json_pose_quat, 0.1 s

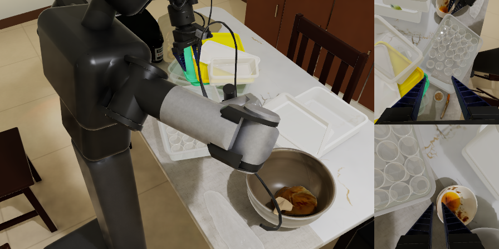R 335 -244 47, 32 21 -93, 76 -64 12, 22. L 378 86 199, -4 -43 -90, -98 -17 12, 67. Camera -289 -807 978, 42 58 -70, 81 -59 -1
{"right": {"position": [0.335, -0.244, 0.047], "rotation": [0.024, -0.884, -0.426, -0.192], "gripper": 0.022}, "left": {"position": [0.378, 0.086, 0.199], "rotation": [0.184, 0.754, -0.618, 0.124], "gripper": 0.067}}

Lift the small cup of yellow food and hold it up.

{"right": {"position": [0.335, -0.246, 0.046], "rotation": [0.023, -0.886, -0.422, -0.191], "gripper": 0.025}, "left": {"position": [0.378, 0.087, 0.199]}}
